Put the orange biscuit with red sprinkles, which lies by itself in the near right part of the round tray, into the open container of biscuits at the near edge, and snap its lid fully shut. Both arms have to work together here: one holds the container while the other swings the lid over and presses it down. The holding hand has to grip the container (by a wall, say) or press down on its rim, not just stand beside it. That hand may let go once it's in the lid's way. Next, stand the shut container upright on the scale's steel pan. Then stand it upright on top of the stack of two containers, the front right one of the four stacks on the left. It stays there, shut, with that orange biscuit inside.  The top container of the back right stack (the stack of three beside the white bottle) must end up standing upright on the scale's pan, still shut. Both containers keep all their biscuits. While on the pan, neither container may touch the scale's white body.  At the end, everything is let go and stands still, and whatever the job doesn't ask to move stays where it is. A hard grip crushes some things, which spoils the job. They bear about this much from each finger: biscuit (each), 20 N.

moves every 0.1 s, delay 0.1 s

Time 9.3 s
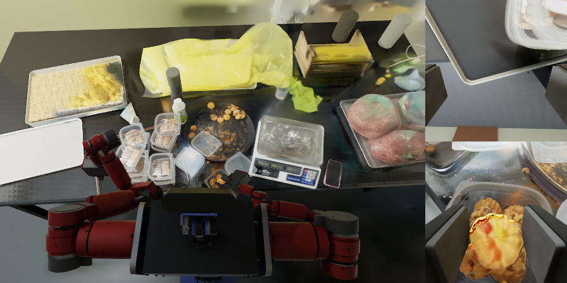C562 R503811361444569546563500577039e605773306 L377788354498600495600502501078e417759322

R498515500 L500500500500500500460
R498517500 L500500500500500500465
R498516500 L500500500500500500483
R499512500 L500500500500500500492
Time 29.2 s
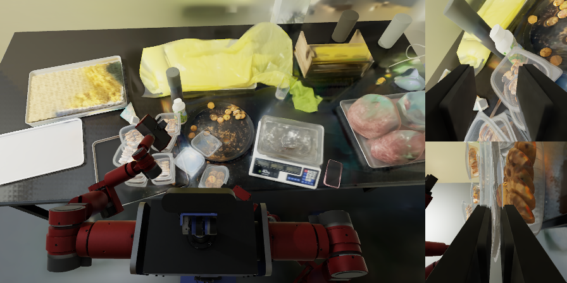C562 R507803352424518562514598489006e594777250 L434758414512553584565560453031e377762331

R522456513503506503495
R536465523502511502495
R545474529501515501495
R549482532500515501495
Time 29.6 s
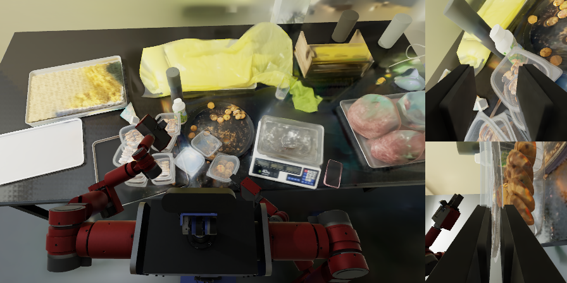C562 R519787359431514571511599490006e588775244 L434758414512553584565560453031e377762331

R550486533501514501495
R552487533502514501495
R552488533501514501495
R552490532501514501495
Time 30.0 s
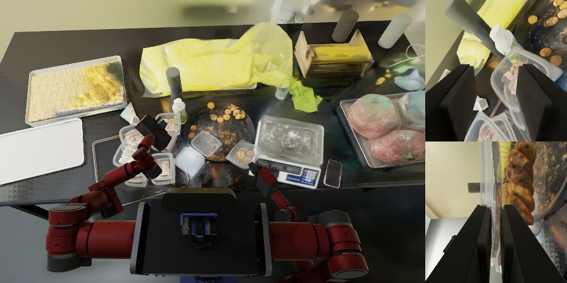C562 R541782373448514584507599488006e583776245 L434758414512553584565560453031e377762331

R551491531501513501495
R550496528500511500495
R549497526500509500495e513509520
R549499524500508500495e519508520
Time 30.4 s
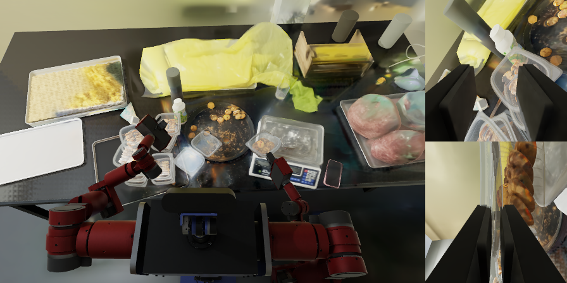C562 R562780385464514592504599487006e581778252 L434758414512553584565560453031e377762331

R550501524501508499495
R544507521501508499495
R538512518500507499495
R521519510500503500495
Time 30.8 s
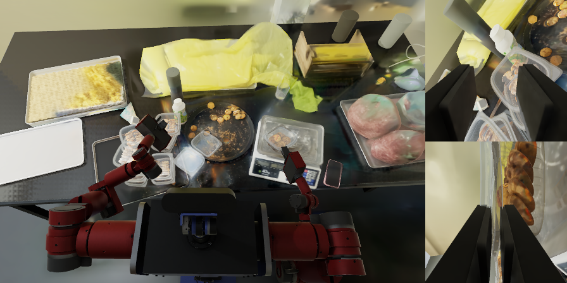C562 R582783394475514596503599486006e587781259 L434758414512553584565560453031e377762331

R507524504
R502520500
R501511500
R500504500
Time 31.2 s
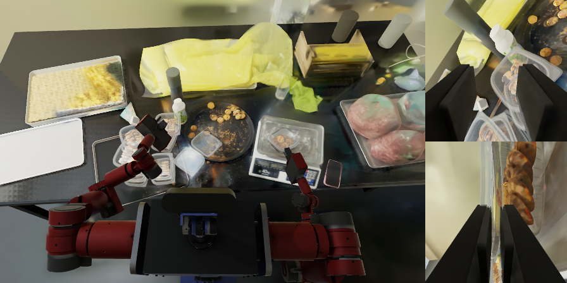C562 R586791396476514596503599486006e593781260 L434758414512553584565560453031e377762331

hold
hold
hold
R500500500500500500521
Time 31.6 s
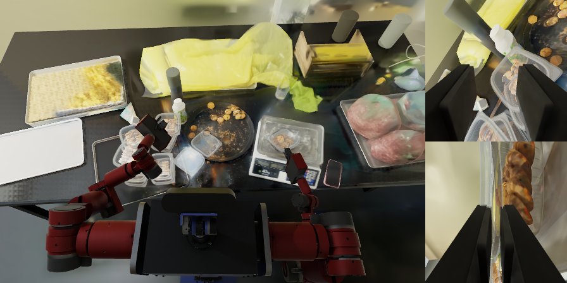C562 R586791396476514596503599487006e594781260 L434758414512553584565560453031e377762331

R500500500500501500521
R502500490500500500511
R504501479
R504502485
